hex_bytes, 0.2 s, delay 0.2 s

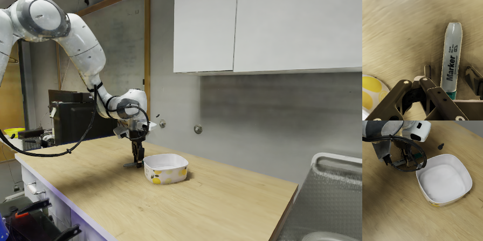R -198 350 911, -1 100 0, -44 -1 90, 48. Camera 361, 0 15 99, 100 -3 0

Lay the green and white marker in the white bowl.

8008008008008008006DF
